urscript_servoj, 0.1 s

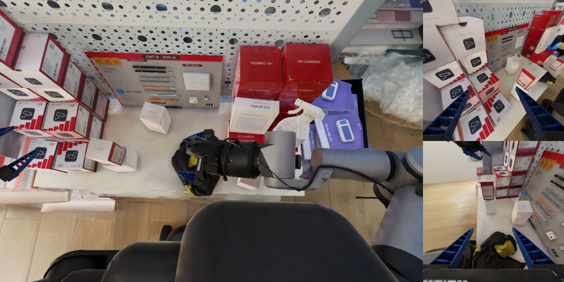R joints -62 -55 70 -130 127 -31 104, 277 106 213, 12 83 -54, 99 -14 0, 91. L joints 51 90 20 -68 5 -72 24, 291 534 270, 75 -52 -42, -57 -82 0, 98. Camera 145 21 838, 28 1 -96, 4 -100 0
servoj([-1.0842, -0.9677, 1.2175, -2.2607, 2.2089, -0.5375, 1.8167]) # right
rq_move(26) # right
servoj([0.8932, 1.5666, 0.3464, -1.1848, 0.0853, -1.2520, 0.4108]) # left
rq_move(8) # left

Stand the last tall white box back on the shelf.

servoj([-1.0477, -1.0869, 1.2168, -2.3378, 2.2026, -0.5283, 1.8142]) # right
rq_move(23) # right
rq_move(6) # left
